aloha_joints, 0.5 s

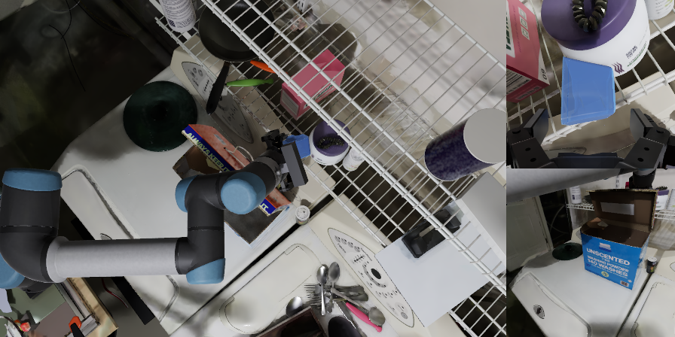R joints -219 -59 50 -108 -61 -6, 775 -299 365, 61 13 -78, -30 -87 -38, 75. Camera 523 -465 1448, 15 17 -97, 77 -64 0
[-3.818, -1.032, 0.879, -1.880, -1.067, -0.113, 0.88]

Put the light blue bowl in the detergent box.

[-3.811, -1.034, 0.907, -1.910, -1.072, -0.099, 0.20]
